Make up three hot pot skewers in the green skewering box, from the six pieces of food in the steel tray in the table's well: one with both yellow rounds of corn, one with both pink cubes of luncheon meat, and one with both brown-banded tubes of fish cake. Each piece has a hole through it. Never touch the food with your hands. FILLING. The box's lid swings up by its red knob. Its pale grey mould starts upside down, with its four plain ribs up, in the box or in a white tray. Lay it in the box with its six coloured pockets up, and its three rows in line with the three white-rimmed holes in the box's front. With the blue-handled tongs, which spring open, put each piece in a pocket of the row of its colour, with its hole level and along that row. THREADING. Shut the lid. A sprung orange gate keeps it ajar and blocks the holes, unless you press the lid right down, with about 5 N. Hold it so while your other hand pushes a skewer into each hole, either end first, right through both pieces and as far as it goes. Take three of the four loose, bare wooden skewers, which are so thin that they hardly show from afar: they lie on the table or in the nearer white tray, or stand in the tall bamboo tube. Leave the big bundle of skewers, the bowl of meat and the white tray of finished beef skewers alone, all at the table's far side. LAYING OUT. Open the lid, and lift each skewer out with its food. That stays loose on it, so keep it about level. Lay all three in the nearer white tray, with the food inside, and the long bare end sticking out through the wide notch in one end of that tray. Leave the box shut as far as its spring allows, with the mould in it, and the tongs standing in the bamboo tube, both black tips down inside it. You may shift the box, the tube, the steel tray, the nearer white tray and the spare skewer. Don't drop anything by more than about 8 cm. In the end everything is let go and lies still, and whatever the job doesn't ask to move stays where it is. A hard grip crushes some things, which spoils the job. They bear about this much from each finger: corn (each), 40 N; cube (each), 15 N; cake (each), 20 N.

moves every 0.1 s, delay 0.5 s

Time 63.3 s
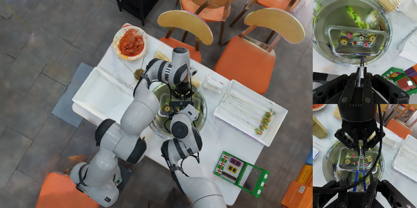C582 R540815282514594529599485499052e554707155 L541826298512583445599486500014e467730244

R500500501500500501474
R500500501500500501474
R500500501500500501475
R500500501500500501492
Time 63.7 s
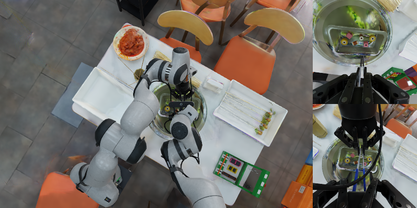C582 R540815281515595529599485499052e554707155 L541826298512583445599486500014e467730244

hold
hold
hold
hold
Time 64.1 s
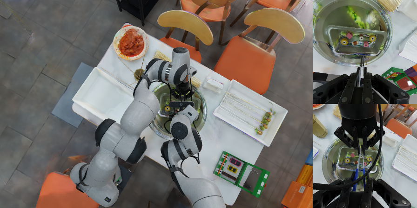C582 R540815281515595529599485499028e554707155 L541826298512583445599486500014e467730244

hold
hold
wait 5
L500500500500500501532
L500500500500500501532
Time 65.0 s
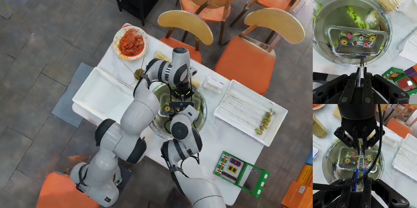C582 R540815281514595529599486498028e554707155 L541826298512583445599486500014e467730244

L500500500500500501532
L500500500500500501519
R497501499 L500500500500500501507
R496501499
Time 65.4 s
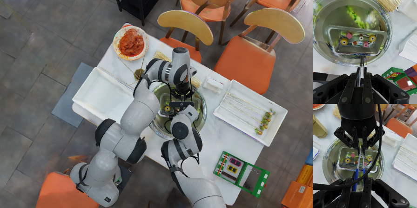C582 R540815281514595529599486498028e554707155 L541826298512583445599486500014e467730244

R496501499
R497501499
R498501499
R499502499
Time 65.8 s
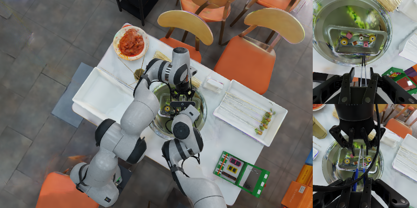C582 R541815282514595530599486498028e554707155 L541826298512583445599486500046e467730244

R500502499
hold
L499492506
L498485512
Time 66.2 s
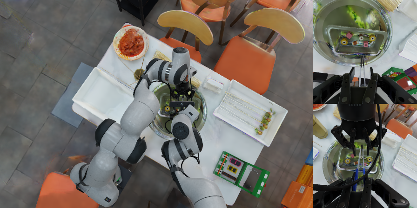C582 R540815282514595530599486499028e554707155 L541826298512583445599486500046e467730244

L495470522
L491459531
R501500500500500499504 L480450534503502500500
L471446532505504500500
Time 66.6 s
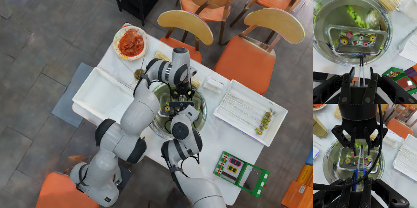C582 R540815281514595530599486499028e554707155 L541826298512583445599486500046e467730245

L459447521508506500500
L451448509510508500500
R504506500498498501508 L441453498512510499500
R508513499496496503508 L433457489512512498500
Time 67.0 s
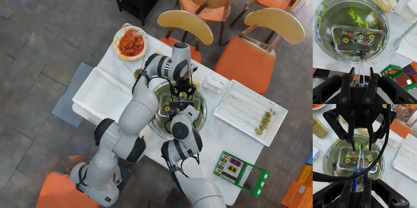C582 R540815281514595529599486499028e554707155 L540816302512583445599486500046e466730245

R514526498492492506508 L424469483513513498500
R518537497488489509500 L419480482514513498500
R520544498487488510500 L417491481515513497500
R519547501488488510500 L417497479515514497500
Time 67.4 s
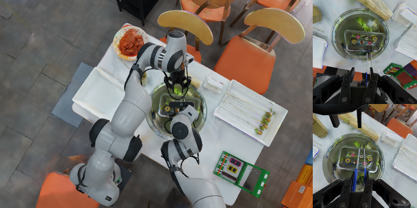C582 R540815281514595529599486499032e554707155 L529798310508587452599487494046e461725243

R512543504491491509500 L417502478515514497500
R505539505494493508500 L418505478515515497500
R499531505497496506500 L419511478516515497500
R497525505499498504500 L420515479516515497500
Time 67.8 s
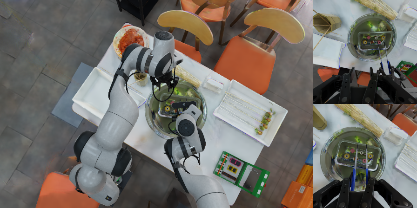C582 R544822278509597522599489508040e557709158 L510788308503592461598489483046e452713232

R497518506 L425522479515514497500
R498515507 L430526480514513497500
R499508507 L442529482513512497500
R499504507 L451529484511511497500
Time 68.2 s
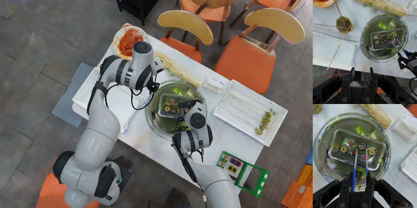C582 R549838277500599511598498518040e564714166 L484786305499597476594493468046e438702213

R500501507 L462527486509510497500
R501499507 L469524489508509498500
R501499507 L475520491507508498500
R501499507 L479516493507507499500
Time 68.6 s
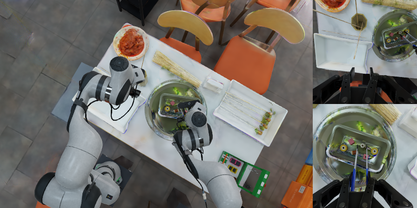C582 R549843277497599510598501518040e566717169 L465791302498599488591497459046e429699200

R501499506 L486510495505506499500
R500500504 L491506496504505499500
R500501503 L495502497503504499500
L496501498503504499500
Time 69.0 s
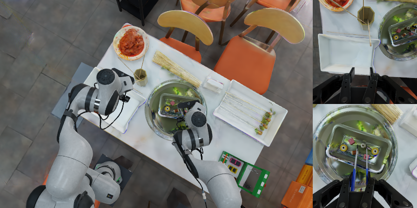C582 R548844277497599510598501518040e566718169 L452799299499600495588499452046e423699191

L496501498503504499500
L496501498503504499500
L496501497502503499500
L497501497
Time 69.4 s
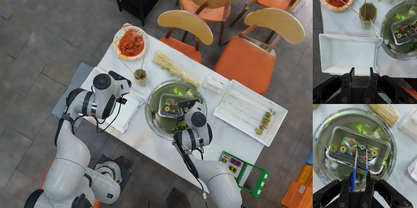C582 R549843279498599512598500519040e566718170 L450801298499600497587500451046e422699188

L498500498
hold
hold
hold
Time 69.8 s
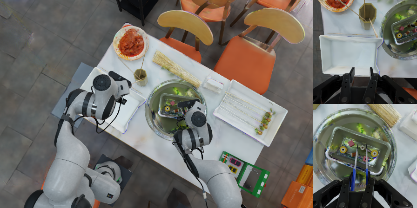C582 R549844279497599512598500519040e566718170 L450801299499600499586500449046e421699188

hold
hold
hold
hold
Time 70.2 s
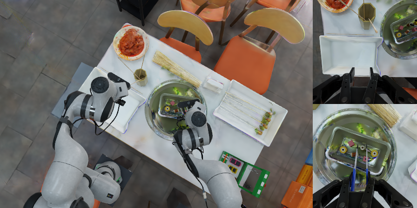C582 R549844279497599512598500519040e566718170 L449801298500600500585500448046e420700186

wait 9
L501499502
hold
hold
hold
hold
hold
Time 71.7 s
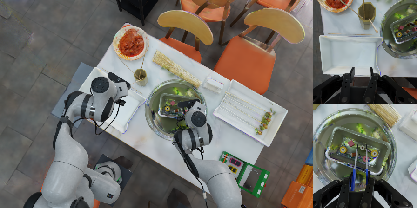C582 R549844279497599512598500519040e566718170 L449802298500600500585500448046e421700186

hold
R501506498
R501513498
R501513498
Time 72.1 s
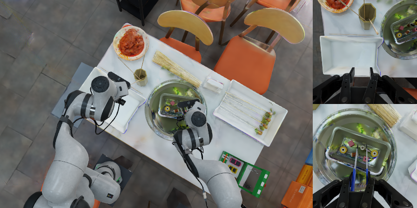C582 R548844279498599512598500519040e566718170 L449801298500600500585500448046e421700186

R501517498
R501519500
R501520501
R500518501
R499517502
R499516502
R498516502
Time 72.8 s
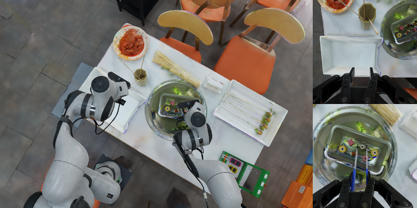C582 R549846278498599512598500519040e567719171 L449801298500600500585500448046e421700186

R498515502
R498513502
R499510502
R499508502
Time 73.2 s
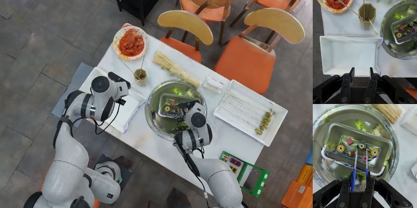C582 R549849278498599511598500519040e568720172 L449801298500600500585500448046e421700186

R500506502
R499506502
R499506502
R499506502
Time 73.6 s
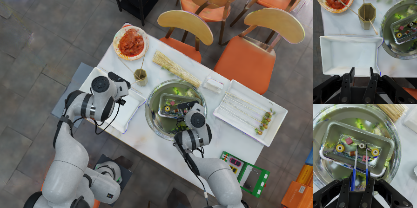C582 R549852278497599511598500519040e568721173 L449801298500600500585500448046e421700186

R499504501
R500502501
hold
hold
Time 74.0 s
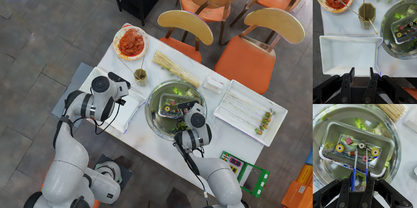C582 R549852278498599512598500519040e568721173 L449802298500600500585500448046e421700186

hold
hold
hold
hold
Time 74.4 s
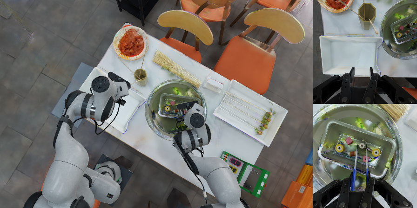C582 R549854278498599512598500519040e567722174 L449802298500600500585500448046e421700186

hold
hold
hold
R500500499499500500493
R500500499499500500493
R500500499499500500493
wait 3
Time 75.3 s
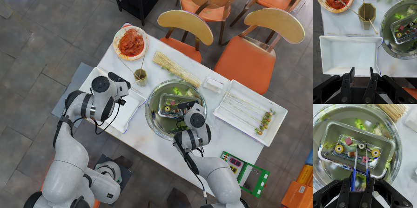C582 R549854279498599512598500519040e568722174 L449802298500600500585500448046e421700186

hold
hold
hold
hold
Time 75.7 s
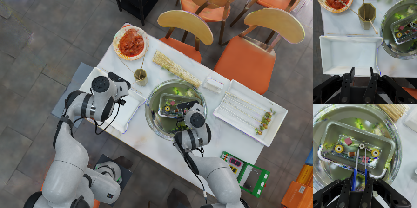C582 R549853279498599512598500519035e567722174 L449802298500600500585500448046e421700186

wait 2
R498493500
R498486500
R499474500
R500463500
R503458499
R505458497
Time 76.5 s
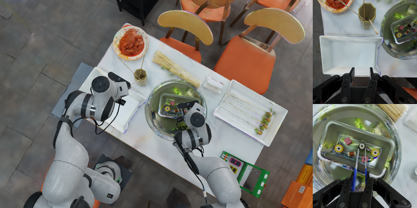C582 R549853278498599511598500519035e567722174 L449802298500600500585500448046e421700186

R505469495
R504480494
R504490494
R503494494
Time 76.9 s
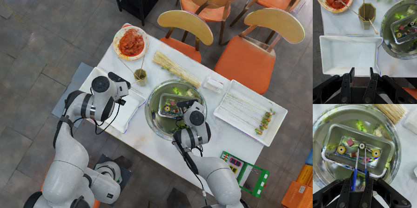C582 R548849279497599511598501518035e567721173 L449802298500600500585500448046e421700186

R503495494
R503495494
R502495495
R501496497
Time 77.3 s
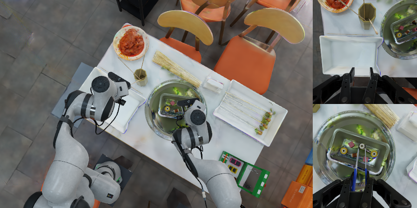C582 R548841280498599511598500517035e566718170 L449801298500600500585500448046e421700186

R500497498
hold
hold
R500501503
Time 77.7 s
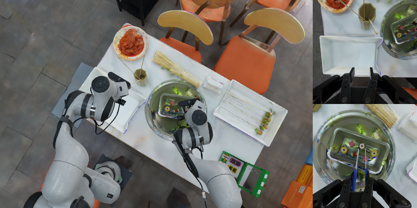C582 R549841279497599511598501519035e566717169 L449801298500600500585500448046e421700186

R500501503
R500501503
R500502502
R500502502
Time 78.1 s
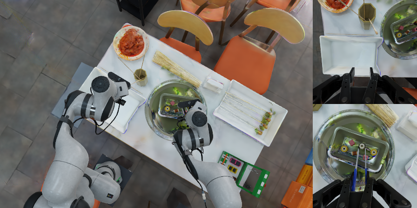C582 R549839278498599511598500519035e565716168 L449801298500600500585500448046e421700186

R500502502
R500502502
R500502502
R500502502
R500502502
R500502502
R500502502
R500501502
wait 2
R500499502
hold
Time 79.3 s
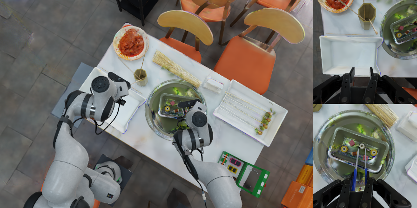C582 R549840278498599511598500519035e565716168 L449801298500600500585500448046e421700186

hold
hold
hold
hold
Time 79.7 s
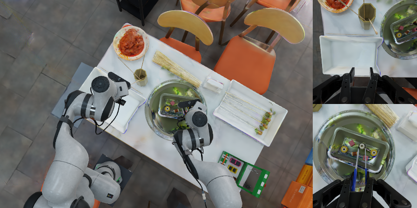C582 R549840278497599511598500519035e565716168 L449801298500600500585500448046e421700186

R503493493497498498500
R507487488495497496500
R514473476490494492500
R520460466486492489500
R526449454482490484500
R530444446479488482500
